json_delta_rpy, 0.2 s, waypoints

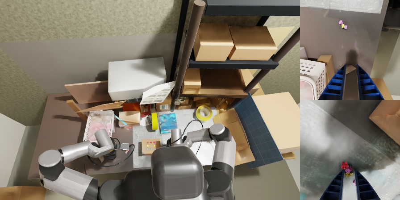R 280 -132 15, 0 0 -100, 81 59 0, 19. L 256 284 170, 0 0 -100, -99 -11 0, 19. Camera 12 51 1300, 49 -3 -87, -7 -100 -1

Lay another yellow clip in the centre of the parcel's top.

{"right": {"position": {"x": -1.6, "y": 0.3, "z": -0.8}, "grip": 0.16}, "left": {"position": {"x": 0.1, "y": -0.1, "z": 0.1}, "grip": 0.18}}
